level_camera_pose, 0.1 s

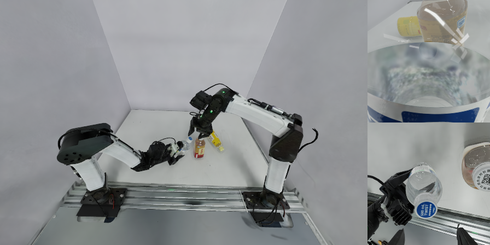R 62 432 394, -37 93 4, 93 37 -5, 52. L -13 586 401, 74 38 55, 49 24 -84, 58. Camera 676, 1 66 75, 100 -1 0
R516608349463593504593537495052 L497646350574538555549524416058

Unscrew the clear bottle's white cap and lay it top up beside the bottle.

R514607347462593502592538494052 L498643350576531556551525417017
